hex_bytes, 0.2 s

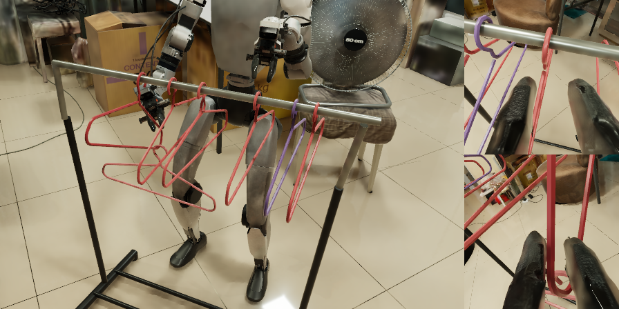R -183 577 995, 25 20 -95, -91 37 -17, 15. L 89 379 911, -17 40 -90, -99 -5 16, 27. Camera 1317, 3 55 83, 100 -5 0

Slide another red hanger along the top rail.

800801807800800800D7D800800800800800800A76
